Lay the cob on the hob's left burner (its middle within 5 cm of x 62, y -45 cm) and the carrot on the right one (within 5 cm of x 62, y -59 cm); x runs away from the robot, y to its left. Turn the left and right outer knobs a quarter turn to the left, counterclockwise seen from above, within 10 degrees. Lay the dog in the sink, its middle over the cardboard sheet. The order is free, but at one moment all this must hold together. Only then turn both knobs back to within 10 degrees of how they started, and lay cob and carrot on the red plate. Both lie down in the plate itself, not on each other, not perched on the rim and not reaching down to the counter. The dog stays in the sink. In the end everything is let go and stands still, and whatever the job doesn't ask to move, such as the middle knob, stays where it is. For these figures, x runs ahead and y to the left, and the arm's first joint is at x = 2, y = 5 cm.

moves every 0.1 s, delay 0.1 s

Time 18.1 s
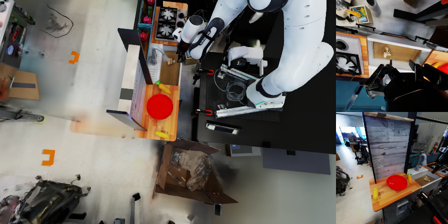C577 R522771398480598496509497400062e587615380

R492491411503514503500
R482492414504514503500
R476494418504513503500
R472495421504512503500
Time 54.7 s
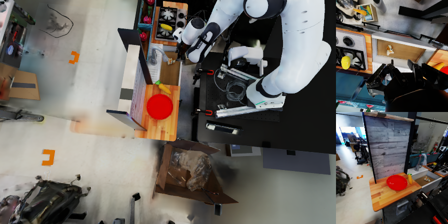C577 R518769400474596506502507400053e582615373

R495487413501537511500
R479491424502538511500
R465496434502538512500
R456502450502535511500
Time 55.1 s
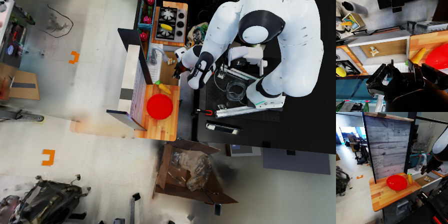C577 R511768370468594515467504406053e571615350

R449507464503531511500
R456508483503525509500
R464508496503520507500
R480506507502514504500
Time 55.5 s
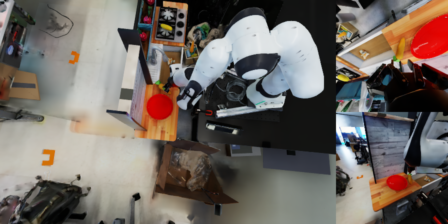C577 R497770355464590523446500416053e564621329

R491502515502510503500
R499499517501508502500
R503497517501507501500
R505495515501506501500
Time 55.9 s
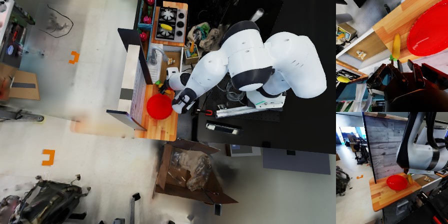C577 R494772356463590526443500418053e563625323

R505495513501506501500
R505496509501504500500
R503496505
R502497501
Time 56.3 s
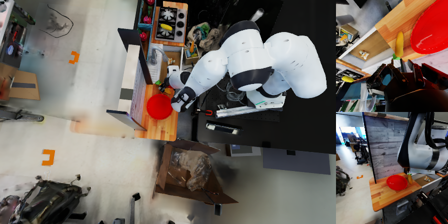C577 R494771359464589528439501421053e563625323

R502498498
R502498498
R502499499
R502499500
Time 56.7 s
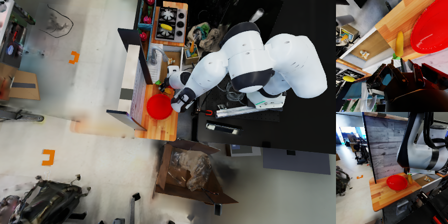C577 R494771359464589528439501421053e563625322

R502498501
R502498500
R502498500
R502498499
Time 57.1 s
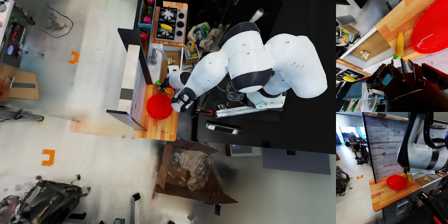C577 R495771359464589528439501421053e563625322

R502498499
R502499499
hold
hold
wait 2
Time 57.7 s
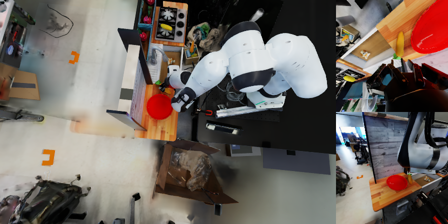C577 R495771359465589528439501421053e563625322

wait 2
R502512496500497500494
R505523494500494500494
R505534494500493501495
R505541499501494501500
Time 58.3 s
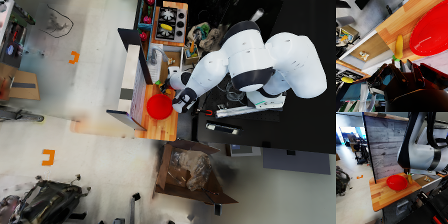C577 R497774356465590526442501418047e562626324

R502541504501497502500
R497537504
R491531503501500504500
R488527503501501504500
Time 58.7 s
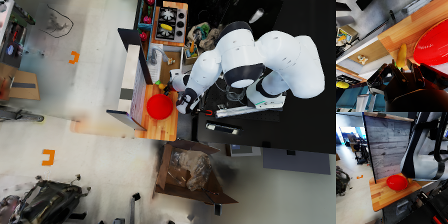C577 R500783356465590525445502416047e560632328

R488520503500501504500e493525499
R488515503500501504500e495519499
R490510505501501503500
R492508505502501503500
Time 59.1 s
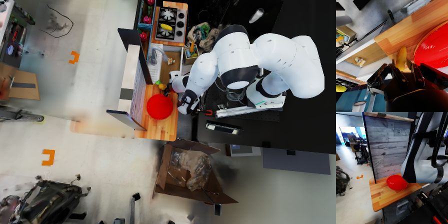C577 R499786356465590524445501417047e558636328

R491507504502500503500
R492508503
R493508504501500502460
R495506504501500502460
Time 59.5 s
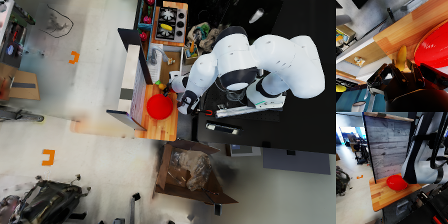C577 R498787356463590525445500417044e558637328

R497504503501500501460
R498501501500500501466
R500500500500500500476
R501499499500500500477
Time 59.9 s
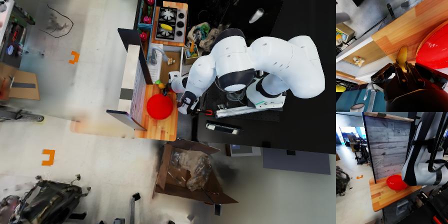C577 R497788357462589526445500417023e558638328

R501499499500500500477
R501499499500500500477
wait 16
R501487500
R501474500
R506457504499501499490
R511443509498501498490
R530448522495504493490
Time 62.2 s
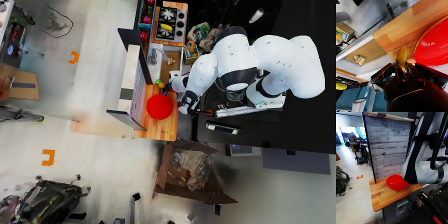C577 R497781357461588526444500417023e560633329

R547459534492506488490e527438527
R561473551489508485490
R568481563488508484490
R560486575490508487490
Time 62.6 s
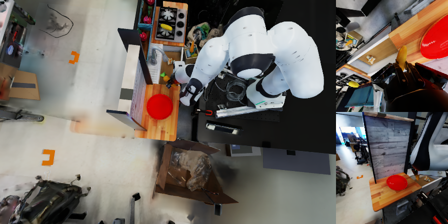C577 R511773369474594522436500423023e565620337

R550489581492508491490
R534490585494508495490
R523492587496507497490
R513492590497507498490
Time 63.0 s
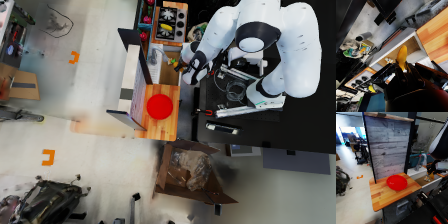C577 R525771396483597519428501431023e571614354

R505491592498507499490
R500486594502507502490
R498483596506507505490
R496481596510507507490
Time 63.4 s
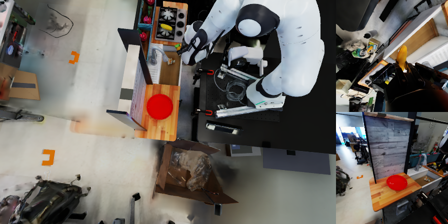C577 R528766423483596523420501439023e576614365

R495480596512507508490
R488484598512505508490
R482489600511504507490
R474498602508501504490
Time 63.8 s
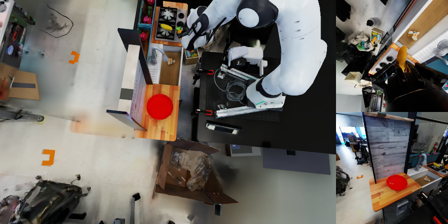C577 R527759449478591534415499447023e579618374

R469506604505499502490
R463514603503498500490
R460518603502497499490
R459521600502497499490e499589536
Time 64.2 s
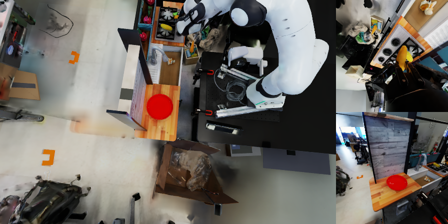C577 R520759475477590538414499449023e580629382

R459524596502497499490e505600536
R467533577
R474538561
R478540541503498501490
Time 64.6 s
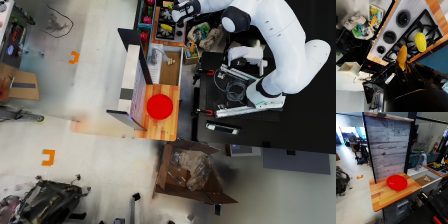C577 R512765496477590537415499448023e580649390

R484542525503498500490
R488538516
R492532513
R494519512
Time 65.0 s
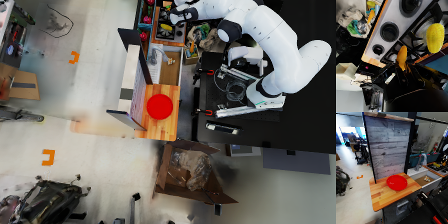C577 R509777500476590537415499447023e582666392

R496509511
R498502510501499499534
R499500508501499499534
R500500507500500499533
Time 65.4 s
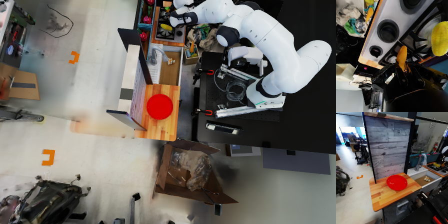C577 R508779501475589538415499447032e583673392

R501501506500500498524
R500500506501500499515
R498498506502499500506
R497496504
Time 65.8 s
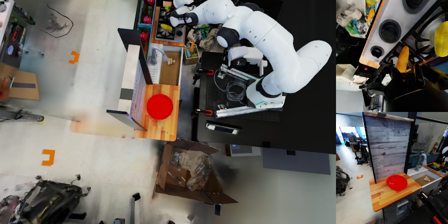C577 R509780502476589538415500447057e584675392

R497496502
R498497501
R499498500
hold
